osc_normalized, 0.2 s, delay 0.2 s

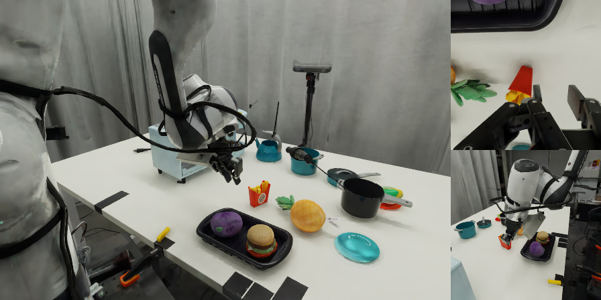R 510 186 103, 39 -9 -92, -13 98 -16, 35. Camera 40 -375 494, 58 73 -37, 78 -63 -2

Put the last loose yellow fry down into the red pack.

[-0.118, 0.026, -0.027, -0.003, 0.119, 0.037, 0.22]
